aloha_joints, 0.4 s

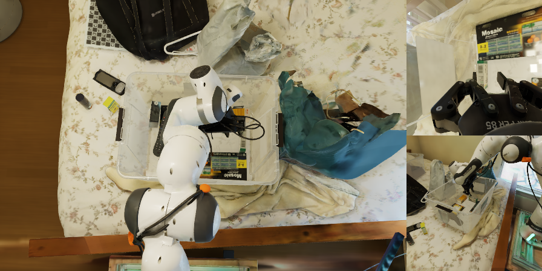R joints 5 41 -15 -96 -18 115 10, 576 -178 130, -35 -38 -85, 4 90 -42, 48. Camera 251 -68 1423, 24 1 -97, 3 -100 0
[0.083, 0.718, -0.256, -1.677, -0.310, 2.012, 0.171, 0.55]

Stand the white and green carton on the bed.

[0.053, 0.780, -0.250, -1.638, -0.301, 2.060, 0.137, 0.55]
